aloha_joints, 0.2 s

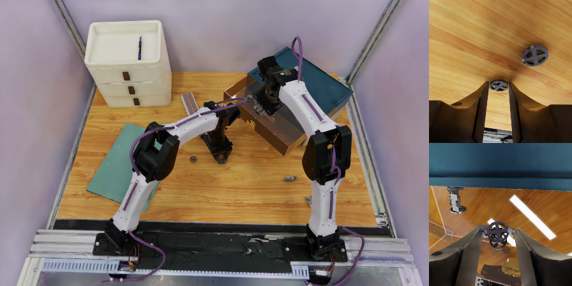R joints 19 120 113 -59 14 69, 470 -151 146, 46 -10 -88, -72 -62 -31, 44. L joints -40 134 110 -65 -1 -70, 321 -1 15, 1 0 -100, 50 -87 1, 24. Camera -164 1 957, 51 2 -86, 3 -100 -1
[-0.690, 2.345, 1.921, -1.131, -0.009, -1.216, 0.28, 0.336, 2.094, 1.979, -1.025, 0.249, 1.204, 0.51]

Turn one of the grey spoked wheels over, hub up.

[-0.690, 2.344, 1.922, -1.135, -0.009, -1.216, 0.21, 0.330, 2.064, 1.855, -0.879, 0.235, 1.172, 0.44]
